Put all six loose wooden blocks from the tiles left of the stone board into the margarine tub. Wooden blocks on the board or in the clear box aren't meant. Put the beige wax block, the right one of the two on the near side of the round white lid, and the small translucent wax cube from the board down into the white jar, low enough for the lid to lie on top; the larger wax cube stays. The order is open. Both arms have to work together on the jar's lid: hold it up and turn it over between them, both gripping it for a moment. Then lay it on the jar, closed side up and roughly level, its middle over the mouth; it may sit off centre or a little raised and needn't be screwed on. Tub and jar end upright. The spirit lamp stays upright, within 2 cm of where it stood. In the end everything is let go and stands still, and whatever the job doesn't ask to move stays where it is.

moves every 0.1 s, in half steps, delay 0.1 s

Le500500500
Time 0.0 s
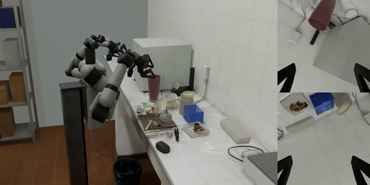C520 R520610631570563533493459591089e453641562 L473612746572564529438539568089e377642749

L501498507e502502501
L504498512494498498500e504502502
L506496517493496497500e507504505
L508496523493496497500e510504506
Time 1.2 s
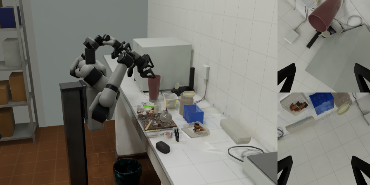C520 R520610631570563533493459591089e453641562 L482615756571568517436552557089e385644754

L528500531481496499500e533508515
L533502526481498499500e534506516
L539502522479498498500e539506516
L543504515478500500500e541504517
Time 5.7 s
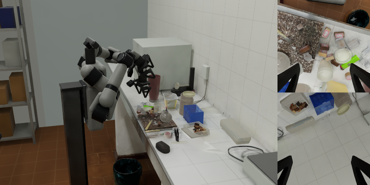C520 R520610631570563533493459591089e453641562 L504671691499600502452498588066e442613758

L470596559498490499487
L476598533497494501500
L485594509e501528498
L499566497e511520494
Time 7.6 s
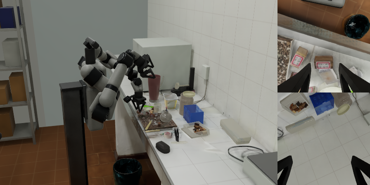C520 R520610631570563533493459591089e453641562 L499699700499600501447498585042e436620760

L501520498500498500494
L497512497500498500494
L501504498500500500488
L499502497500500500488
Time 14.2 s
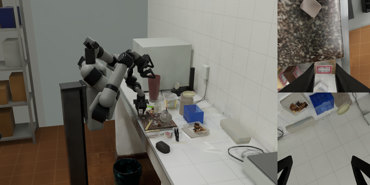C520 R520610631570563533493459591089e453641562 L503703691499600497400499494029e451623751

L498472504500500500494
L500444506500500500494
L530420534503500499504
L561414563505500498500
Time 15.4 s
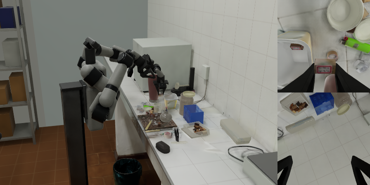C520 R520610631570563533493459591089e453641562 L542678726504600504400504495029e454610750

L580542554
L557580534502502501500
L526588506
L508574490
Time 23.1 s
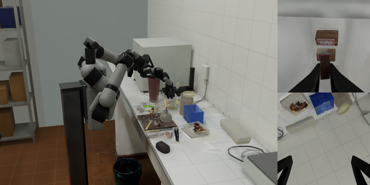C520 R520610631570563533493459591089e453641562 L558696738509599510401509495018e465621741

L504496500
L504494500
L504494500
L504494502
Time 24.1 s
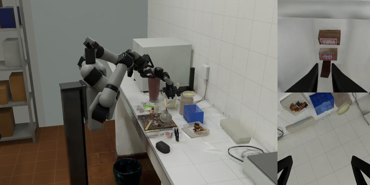C520 R520610631570563533493459591089e453641562 L559692737510599511401510497020e464618741

L460396456512494498500
L431432425513494501500
L418462409513494501500
L407492400513494501508
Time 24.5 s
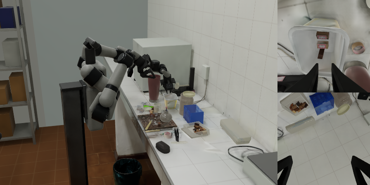C520 R520610631570563533493459591089e453641562 L551676726513597518401514494020e461609743

L406506402514492502508
L409516399514494502506
L413520389513496499500
L416538393513498501500
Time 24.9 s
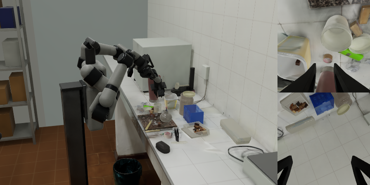C520 R520610631570563533493459591089e453641562 L533679707511595529402515490027e462605739

L422552406513496501500
L455566452509498499500
L485574490
L499564519
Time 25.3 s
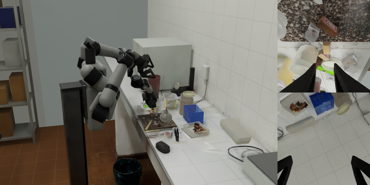C520 R520610631570563533493459591089e453641562 L521691692511593536402516490027e470610729

L495550522
L500524511
L501510509
L498504506
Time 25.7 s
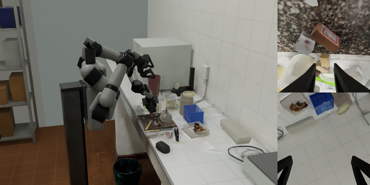C520 R520610631570563533493459591089e453641562 L521697694510593536402515489027e470616730

L498504506
L498504506
L498502506
L498502504
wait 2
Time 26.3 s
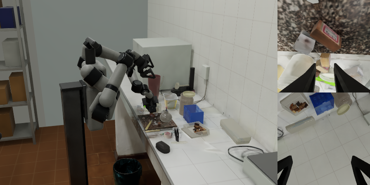C520 R520610631570563533493459591089e453641562 L521697695510593536402515489027e470616731

hold
L501506503500494500500
L500512506502490501500
L501522509502492501500
L502526505
L501522503500500500494
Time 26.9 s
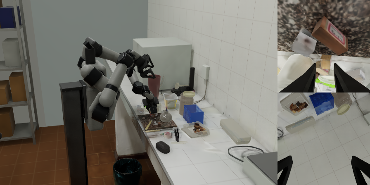C520 R520610631570563533493459591089e453641562 L521700697508592537402515484027e470618730

L499512502500502500494
L500502500500502500488
L501500498500502500488
L499500497499500502490
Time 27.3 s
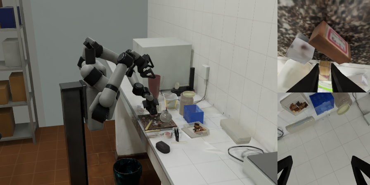C520 R520610631570563533493459591089e453641562 L521702697509592537402515484017e470620730

L500500496499500502491
L499500497499500502494
L498500499500500500494
L494476498500500500504
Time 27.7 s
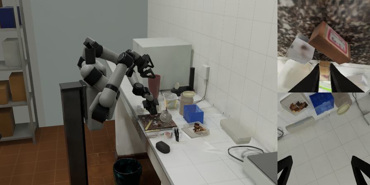C520 R520610631570563533493459591089e453641562 L521702697509592537402515485016e469619731

L491452496
L498420516490498503504
L506402543483494504500
L525406583481492503500
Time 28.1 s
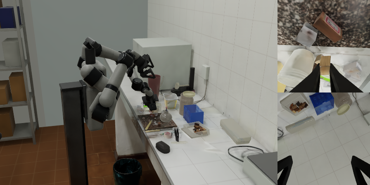C520 R520610631570563533493459591089e453641562 L521692697509594532402514486014e467613734

L528426602481492505500
L549444602479490509500
L570456589479490509500
L591472574477492508500
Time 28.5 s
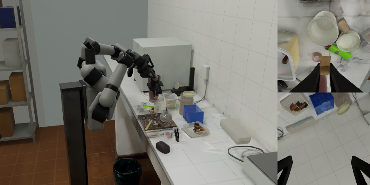C520 R520610631570563533493459591089e453641562 L534674717506598518403509479014e458606745

L593488559475494509500
L594522545475494509500
L595546527475496507500e565538440
L555586507482498508500e551544447
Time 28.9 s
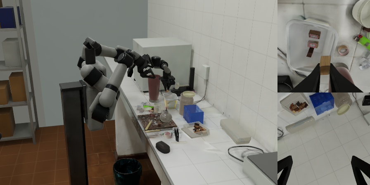C520 R520610631570563533493459591089e453641562 L554675730501600502403501474014e463611742

L523604492490500504500
L508592481493502501500
L503572488
L503534499500500500514
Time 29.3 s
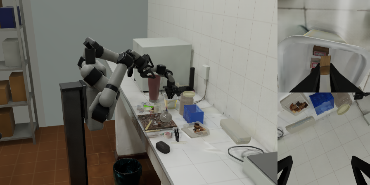C520 R520610631570563533493459591089e453641562 L556694729497600496404496474014e469619736

L505510498501500498509
L506498496501500498505
L505498498
L505498498
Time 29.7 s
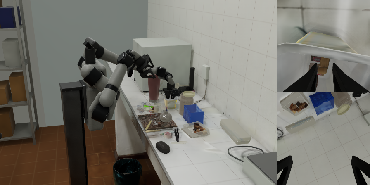C520 R520610631570563533493459591089e453641562 L556695729497600496403496474023e469620735

L504498500
hold
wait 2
L500468500
L500436500
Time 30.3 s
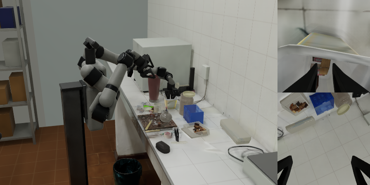C520 R520610631570563533493459591089e453641562 L557695729498600497403497474023e469619736

L469408485489484491500
L434402482476468484500
L394446485475460481500
L373486488474456483500
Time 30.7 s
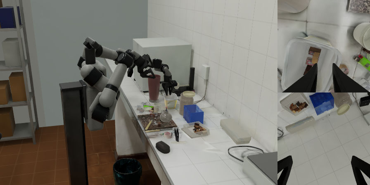C520 R520610631570563533493459591089e453641562 L548675722512598485409505459023e457616748

L360526472471458486500
L359548465470458488500
L375570462470460488500
L387588454472462489500
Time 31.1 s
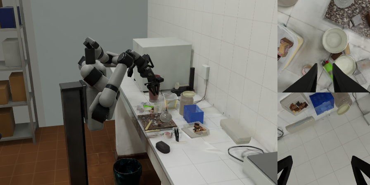C520 R520610631570563533493459591089e453641562 L528677716531591473423507436023e438625760

L434600456477474497500
L475600455483488504500e481558484
L511564474494496500500e511514489
L518530483
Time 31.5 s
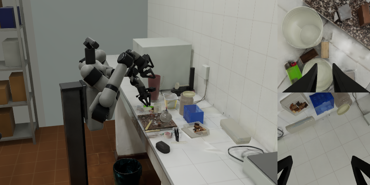C520 R520610631570563533493459591089e453641562 L517697709538587468435500424022e427645760

L513508488
L506502496
L500500496
hold
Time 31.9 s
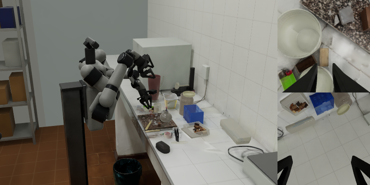C520 R520610631570563533493459591089e453641562 L519698707539586467435501424022e428646759

hold
L500500496
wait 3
L501504498497502503500
L503508497493506506500
L506514496496506505500
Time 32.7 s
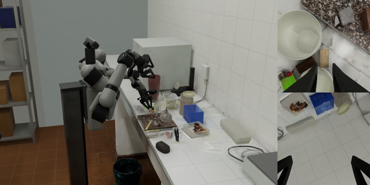C520 R520610631570563533493459591089e453641562 L519698707538586466434500425023e429646759

L507516492
L505512489497500501494
L499508491497500501494
L497506497499500502489
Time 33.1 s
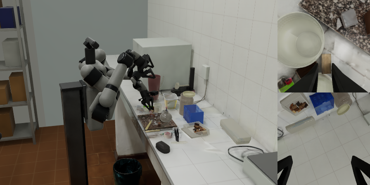C520 R520610631570563533493459591089e453641562 L521700707538586465433499426018e430646758

L494506498499500502490e502494501
L496504498499500502492
L494506500499500502492
L496504500499500502495
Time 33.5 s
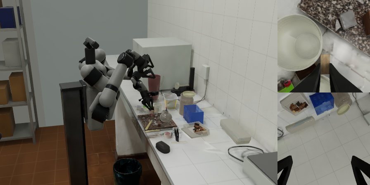C520 R520610631570563533493459591089e453641562 L522700706538586465433499426013e431645758

L496504498499500502504
L496502498
L496502498
L498502499
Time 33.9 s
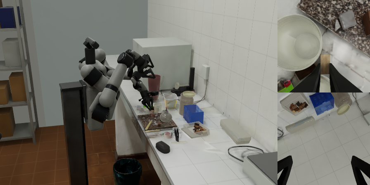C520 R520610631570563533493459591089e453641562 L522700706537586464433499426013e431645758

hold
hold
L493478495
L488454487
L493412486507512503500
